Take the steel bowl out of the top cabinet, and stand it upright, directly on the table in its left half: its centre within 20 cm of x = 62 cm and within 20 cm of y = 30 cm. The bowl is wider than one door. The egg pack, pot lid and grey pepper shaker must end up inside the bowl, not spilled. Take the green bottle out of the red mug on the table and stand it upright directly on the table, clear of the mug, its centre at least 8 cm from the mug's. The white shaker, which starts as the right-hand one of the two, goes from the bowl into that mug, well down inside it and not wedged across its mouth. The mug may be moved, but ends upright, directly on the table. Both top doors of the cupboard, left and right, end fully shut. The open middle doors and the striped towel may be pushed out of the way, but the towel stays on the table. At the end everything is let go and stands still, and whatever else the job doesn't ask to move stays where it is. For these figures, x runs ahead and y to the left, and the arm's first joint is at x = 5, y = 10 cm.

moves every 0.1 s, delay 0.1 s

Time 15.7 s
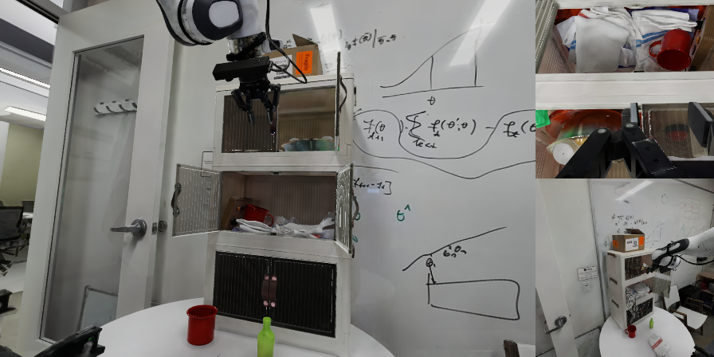C495 R493445435523576561406502533048e412377304

R505479508503500501500
R506487508503500501500
R506490508
R506489508503500501500
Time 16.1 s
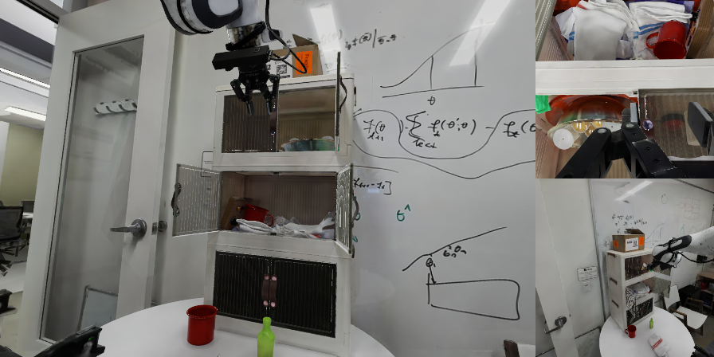C495 R492441434522576562405502532048e410376302

R506489508503500501500
R506491508
R504494507
R502498506
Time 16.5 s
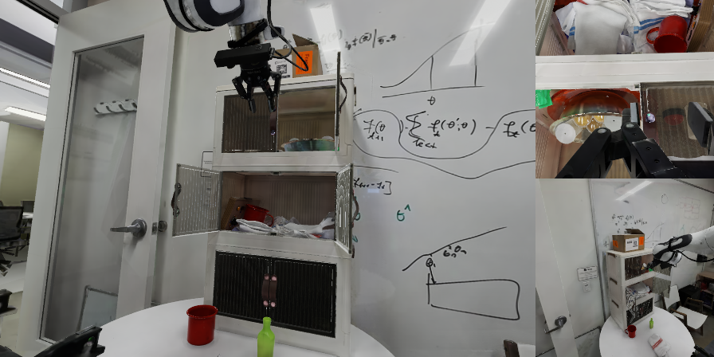C495 R494438435522575563405501532048e410376302

R500501505
R499501503
R498501502
hold
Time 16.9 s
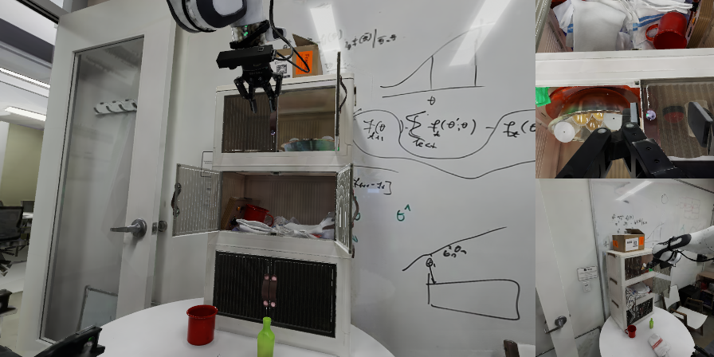C495 R494438437521574563405500532048e411376303

hold
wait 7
R502499505
R504500512
R509500528
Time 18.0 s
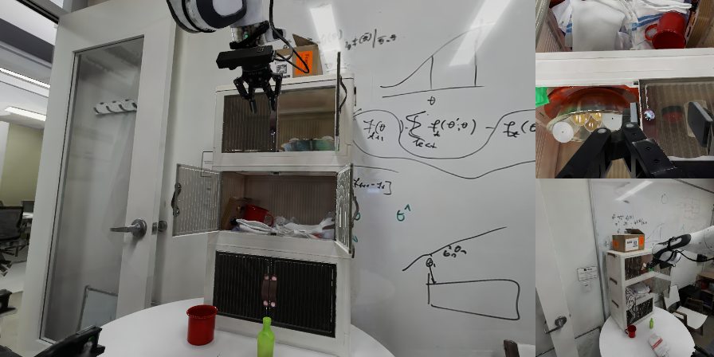C495 R494438437521574564405500532048e412377304

R515503543
R518505552500500501500
R520506556
R519505549
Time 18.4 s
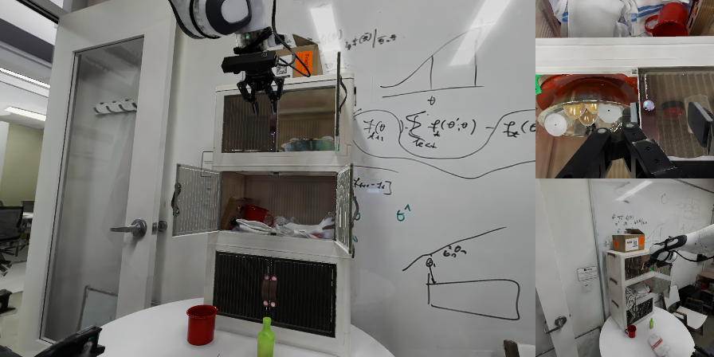C495 R496438445521574564405501530048e417378309

R517504541
R512502529
R508500520
R505499513
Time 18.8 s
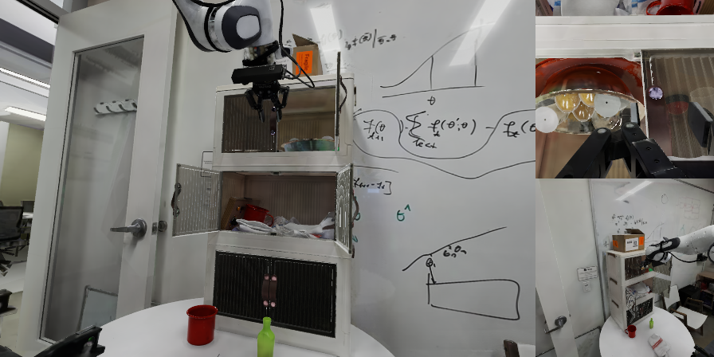C495 R500439456520574564405500530048e424381316

R503500508
R501501505
R501502504
R501502504
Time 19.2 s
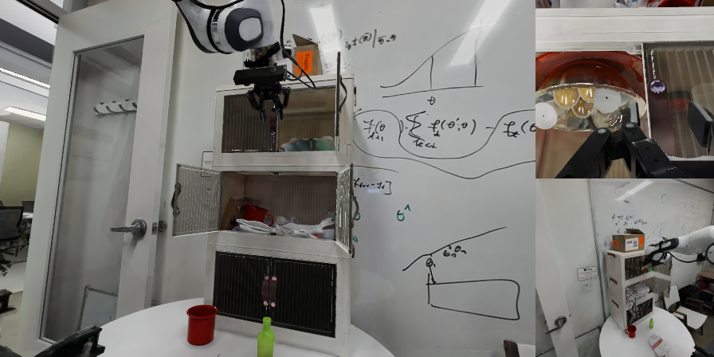C495 R500438457520573565405500530048e425382318

R501502503
R500502503
R500501502
hold
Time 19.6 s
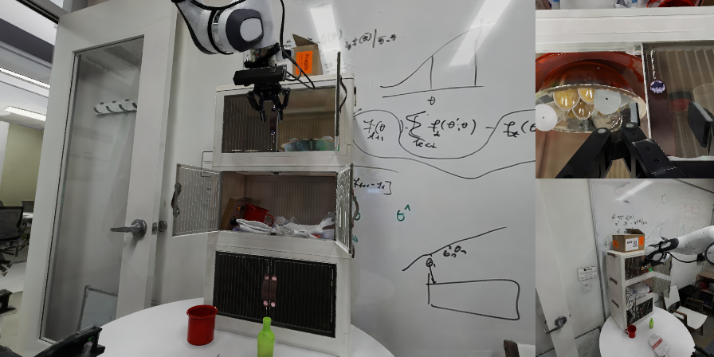C495 R500439458520574564405499531048e426382318

hold
hold
hold
hold
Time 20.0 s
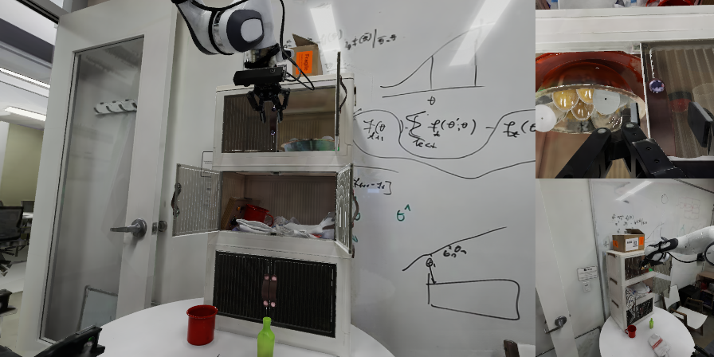C495 R500439459520574564405499531048e426383318

hold
hold
hold
hold
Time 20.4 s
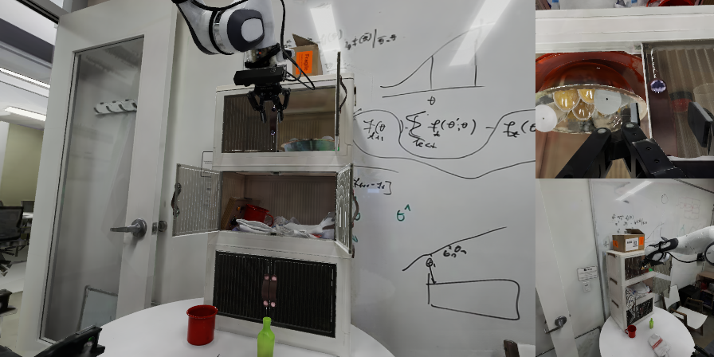C495 R501439458520574564405499531048e426383318

R500500499499500499460
R500500499499500499460
R500500500500500500460
R499500500500500500466
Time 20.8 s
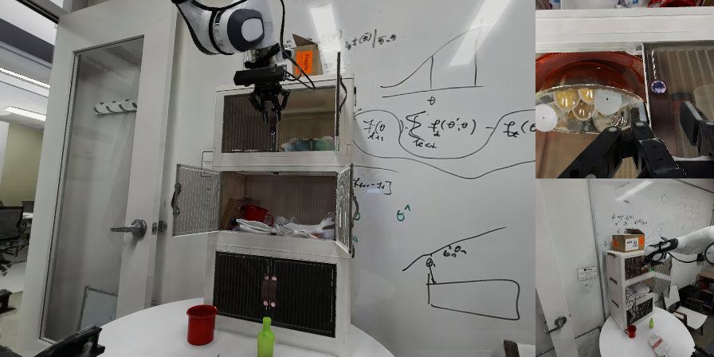C495 R501439458521574563405500531030e426383318

R499500500500500500475
R498500501500500500478
R498500501500500500478
R498500501500500500478
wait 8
R497500498500501500490
R496500496500502500490
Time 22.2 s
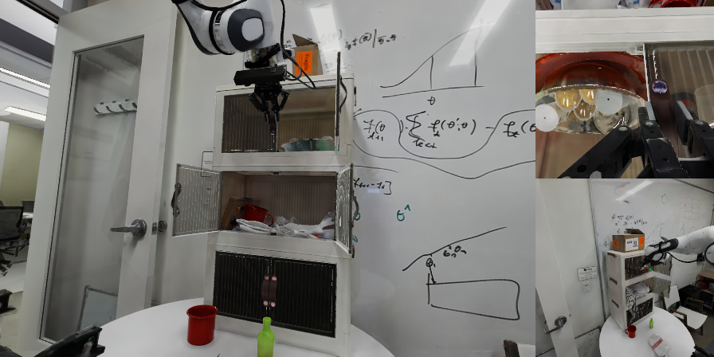C495 R501439458521575563405500531022e426383318

R490500486500506500490
R485500476501510500490
R475500463501516500490
R466500454501520500490
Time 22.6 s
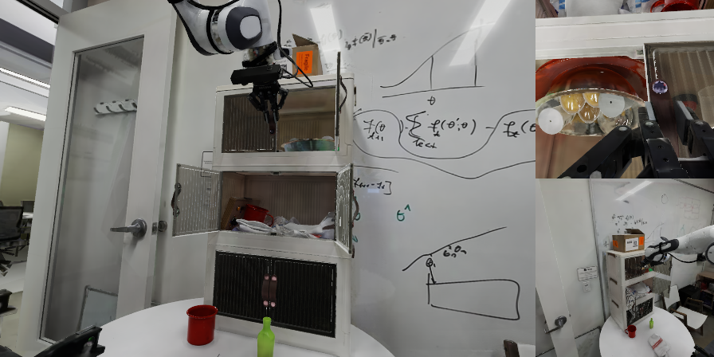C495 R500439456524575561407500537022e424382316

R455500448501523500490
R447500446501523500490
R438500449502523499490
R433499454502522498490
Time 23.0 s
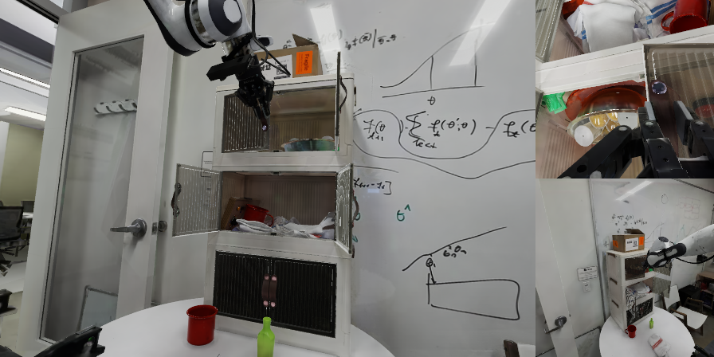C495 R492439444538576553419500559022e414378307

R429499462501522498490
R427499470501521499490
R428499480501521499490
R431499488502520498490
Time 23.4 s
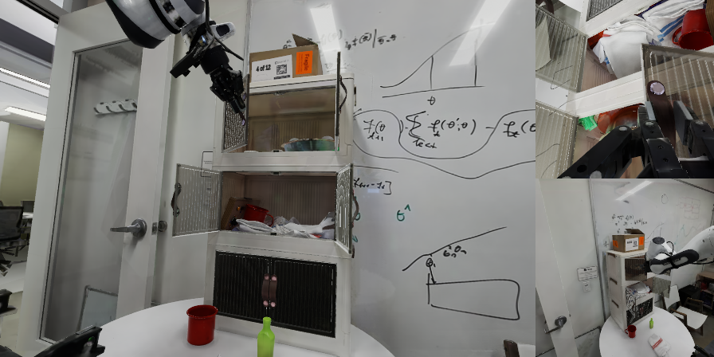C495 R475439433551576541437501578022e401376297

R445498495502515498490
R459498500503510498490
R479498503503505499490
R493498504
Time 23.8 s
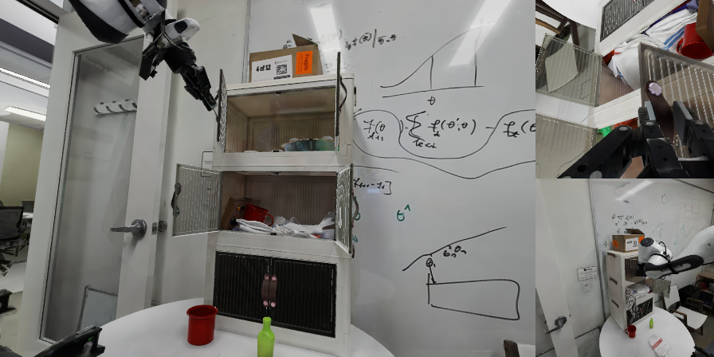C495 R458439429558575531452501588022e392377294

R501498504
R502498504
R502498504
R502498504
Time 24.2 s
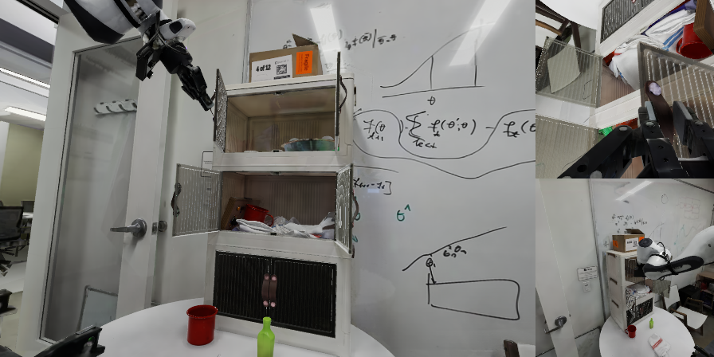C495 R456439429559575531453500588022e391377294

R502498504
R502498504
R502498504
R502498504
R502498504
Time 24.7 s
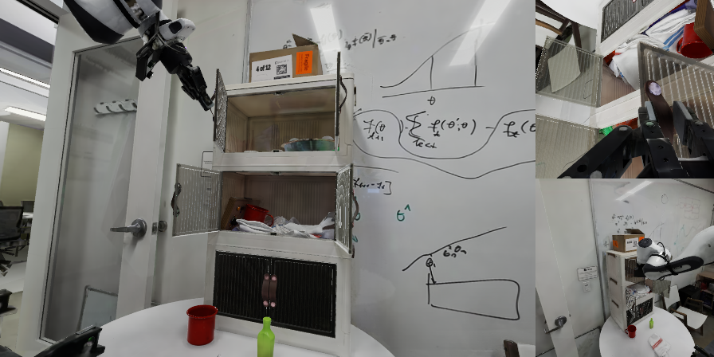C495 R456439429559575531453501588022e390377294

R502498504
R502498504
R502498504
R502498504
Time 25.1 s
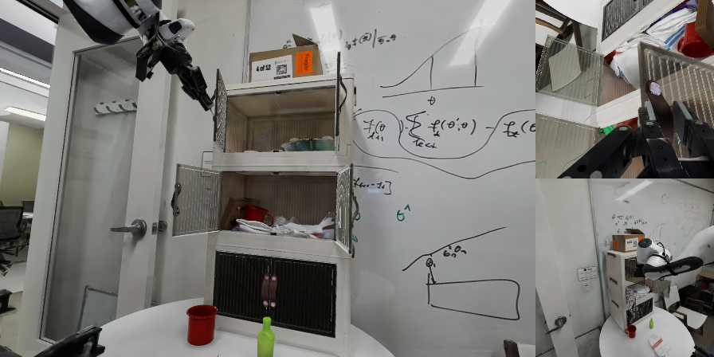C495 R457439429559574531453501588021e390377294

R502498504501499500516
R502498504501499500516
R502498504501499500516
R502501500500499501508
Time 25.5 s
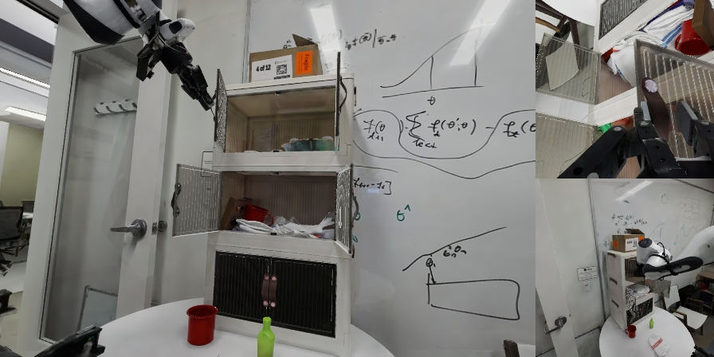C495 R457438430559574532453499588033e390377294

R501504498
R500505497
R500505497
R500505497
R500505497
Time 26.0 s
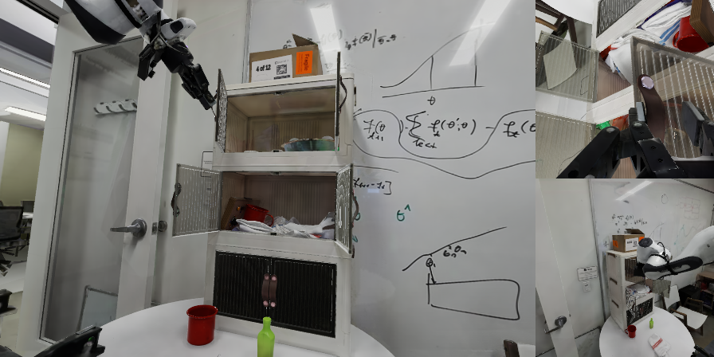C495 R457437431559573533452499588038e390377294

R500503497
R499502497
R499501497
R498501498
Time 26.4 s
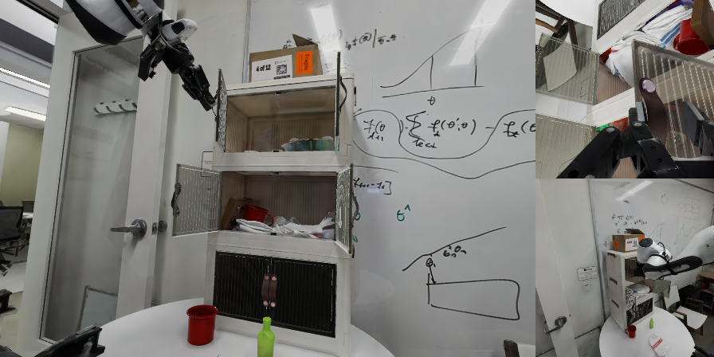C495 R457438431558574533452499588038e390377294

R495499498
R491496497
R488491492500502501500
R486485485501503502500
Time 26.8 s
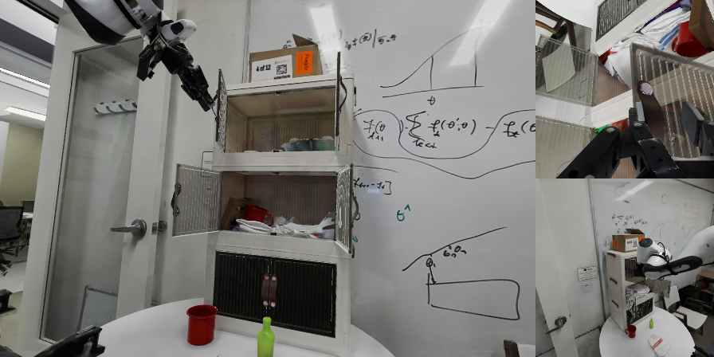C495 R456439431558575533452499587038e390377294

R495477469504507506500
R506472454507510511500
R521468438509514515500
R530468429511516519500
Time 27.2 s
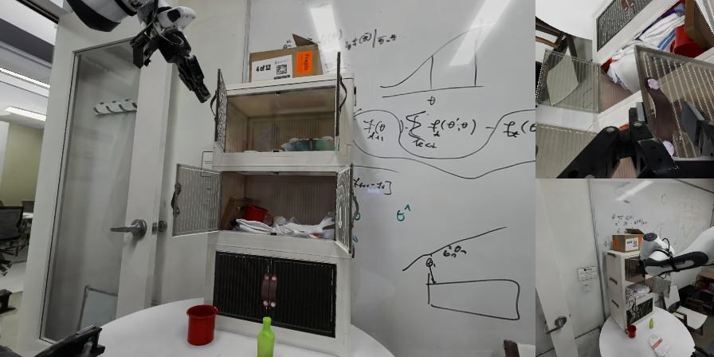C495 R455433424552579533458490590038e387378288

R537476440512516519500
R540485456513515519500
R545503488512513516500
R551517515512512514500
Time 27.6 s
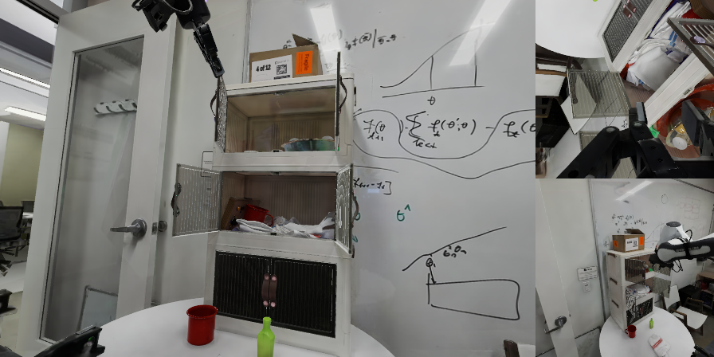C495 R468425408541583536476471593038e386379279

R558526539512511513500
R565530552513511512500
R571528559513512513500
R574525561513513513500
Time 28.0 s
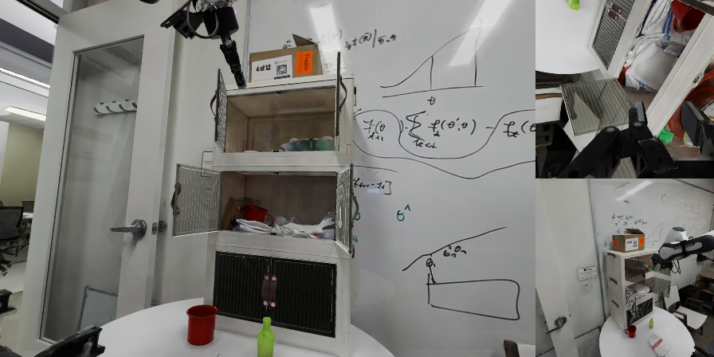C495 R483433414534584543489458590038e396377286

R575523562514513513500
R575522563514513512500
R573521561514512512500
R571520560513512511500
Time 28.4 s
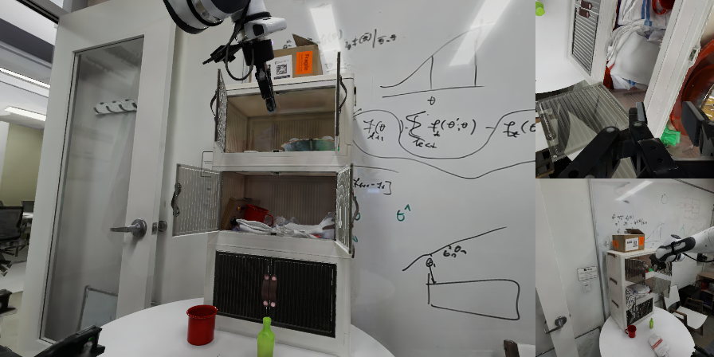C495 R502442428528582550505447585038e413377302

R559514550511509509500
R548509541509507507500
R532501528506505504500
R520495519504503502500
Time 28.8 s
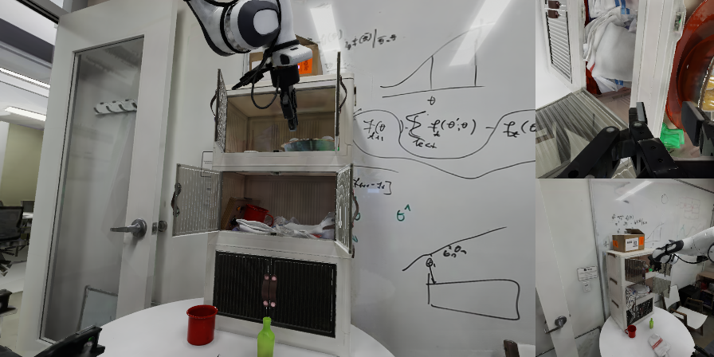C495 R517449440525580555518441579038e426381315

R511492512503502500500
R507491508503502500500
R505493506
R505494505
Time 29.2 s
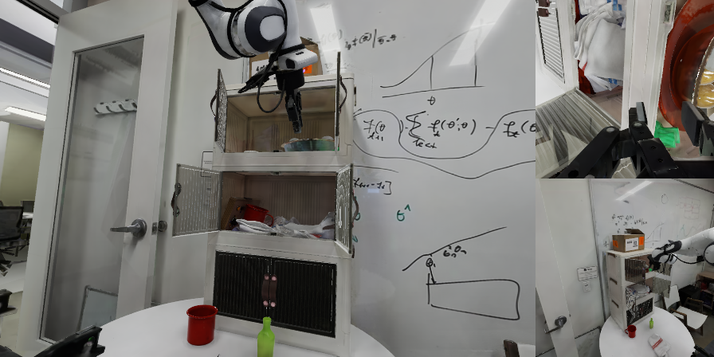C495 R520448443525579556519440577038e429383317

R504496505
R504498504
R502500503
R501501502
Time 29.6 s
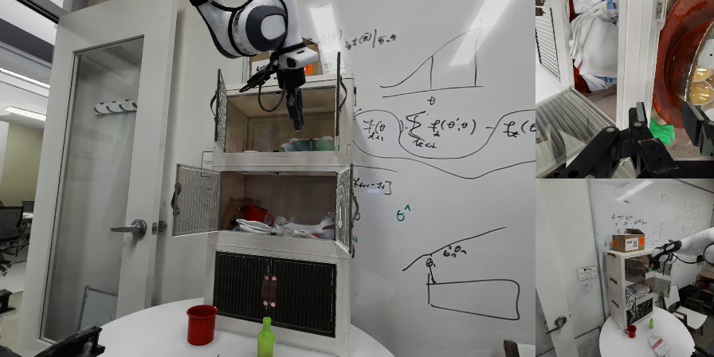C495 R521447443526578557519438576038e429383318

hold
hold
hold
hold
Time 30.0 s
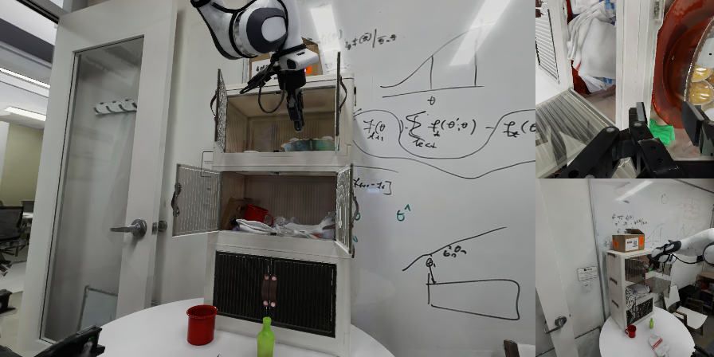C495 R521447444526578557520438576038e430384318

hold
R502500503
R503501508
R508503520
R512505532
R515509539
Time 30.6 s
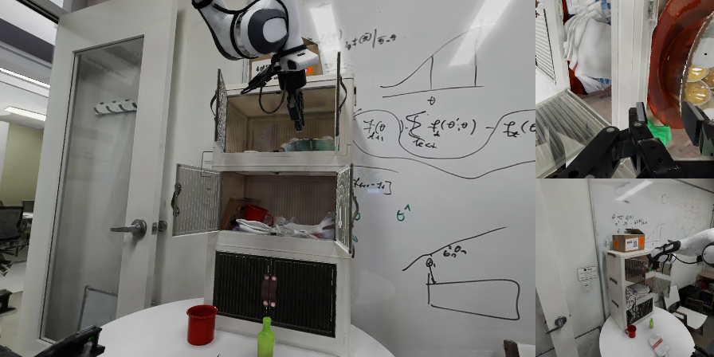C495 R522447446526578557520437575038e431385320

R516513543
R514517538
R513519532
R511518524497499500500
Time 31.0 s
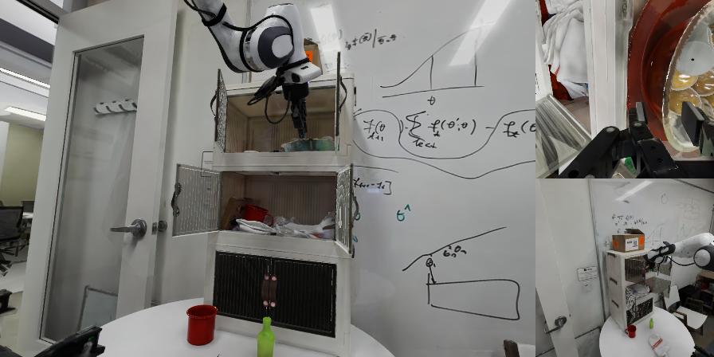C495 R526450457526577558521437574038e437390327

R509516518497499500500
R506511512497499500500
R503508508497499500500
R501504504497499500500
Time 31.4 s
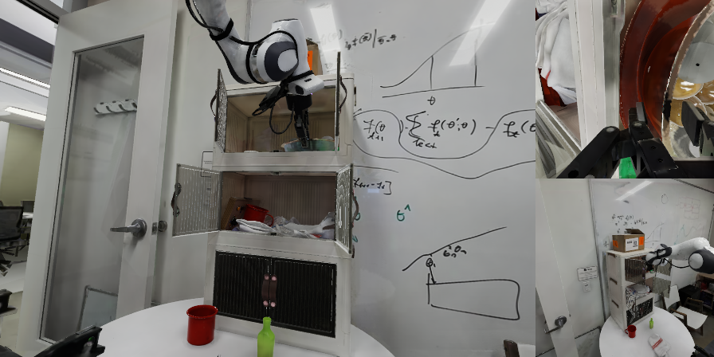C495 R529455462525577559521436574038e441395332

R499502502497499500500
R498502500496499499500
R497502500496499500500
R497502499496499500500
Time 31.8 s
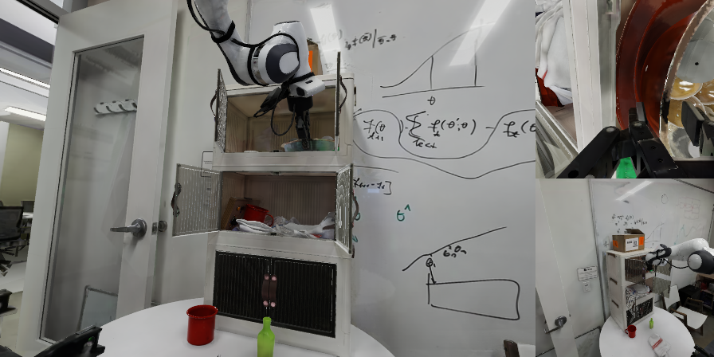C495 R529455463525577559521436574038e441396332

R497502499496500500500
R498502499
hold
hold
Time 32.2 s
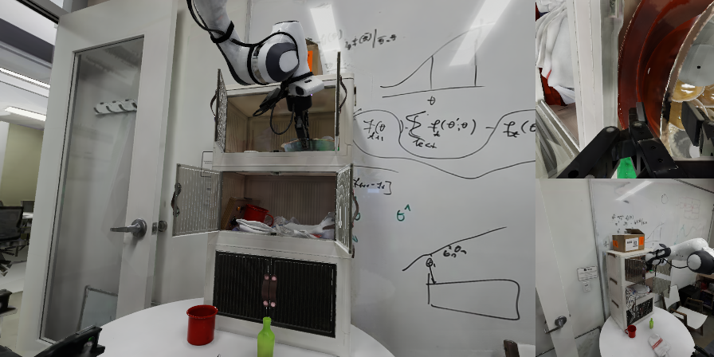C495 R529455463525578557520438576038e441396333

hold
hold
hold
hold
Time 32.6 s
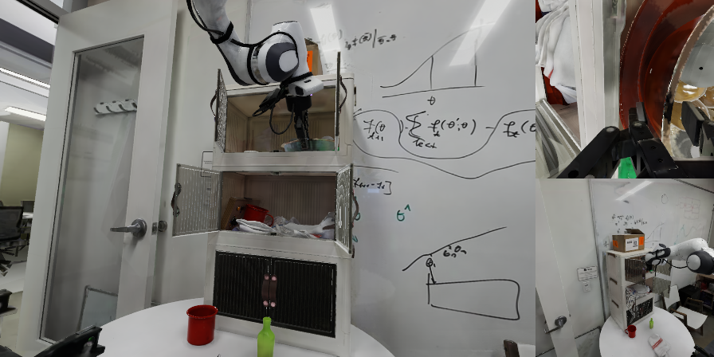C495 R529455463526579556520439576038e441396333

hold
hold
R500500500500499500463
R500500500500499500463
R500500500500499500466
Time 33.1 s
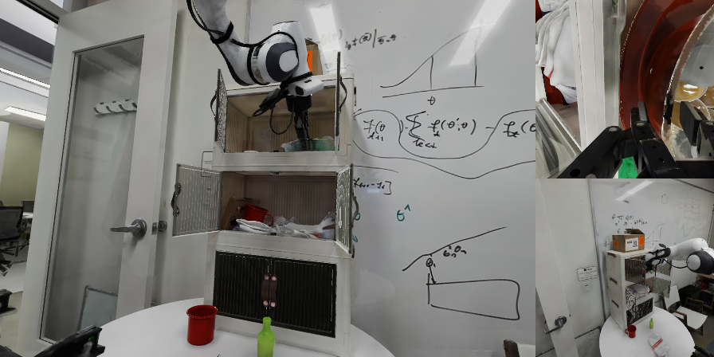C495 R529455463526579556520439577029e441396333

R500500500501499500476
R500500500501499500486
R500500500500499500491
R500500500500500500491
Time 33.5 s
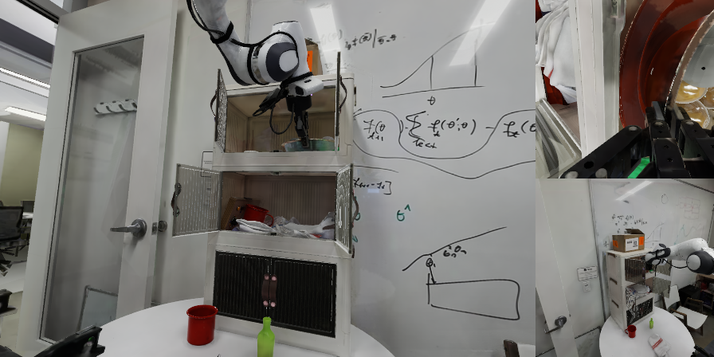C495 R529455463526579556520439576010e441396333

R500500500500500500491
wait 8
R499497499
R499494497
R496486494501500500491
R493478490
R487471484503499500491
R481466478504499501491
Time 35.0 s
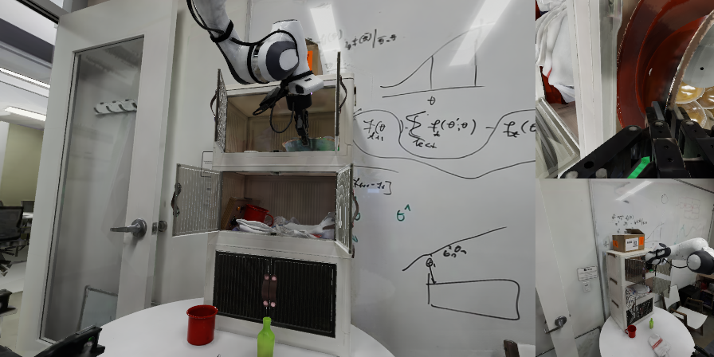C495 R529454463526578557520438576009e440395332

R474468468505497501491
R469471459505496501491
R468479449503493500491
R468486443502492499491
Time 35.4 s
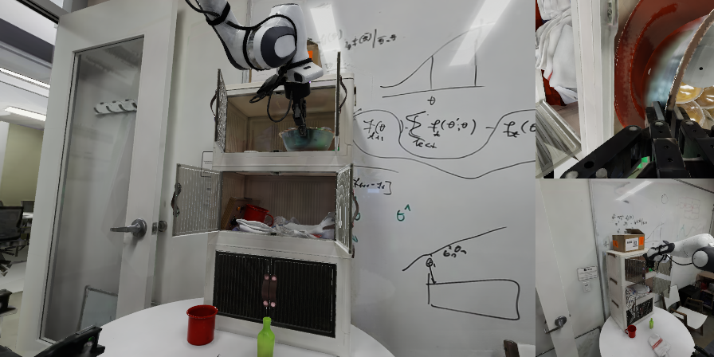C495 R525447458522576561519436574009e437390327

R472491447501493498491
R472494446500494498491
R472496445500494499491
R472496447500495499491
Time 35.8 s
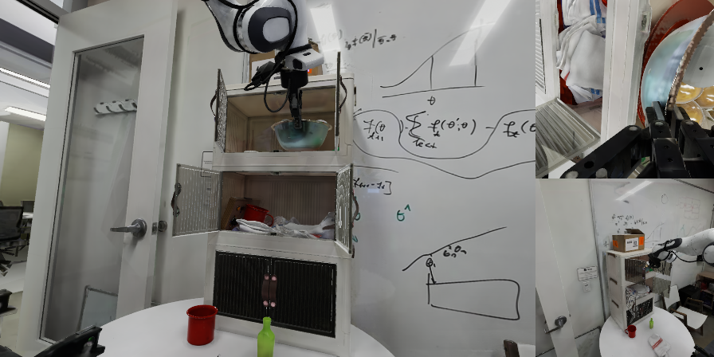C495 R520445447518576563514435575009e431384318

R472495444501496499491
R472494443
R471495441
R471498440500498499491
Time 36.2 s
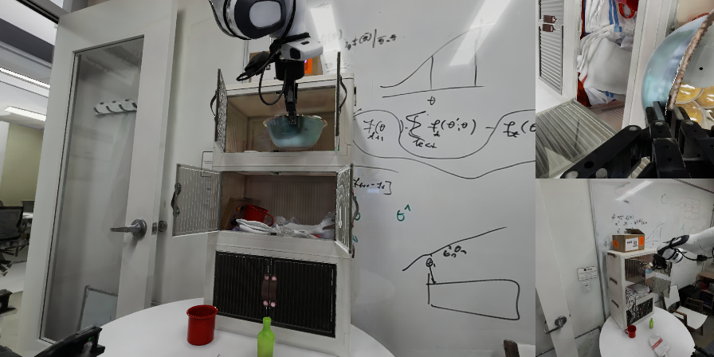C495 R514445434514576564509435575009e423379310

R470502439500497499491
R473504443500496499491
R474514451500494499491
R474523458500491499491
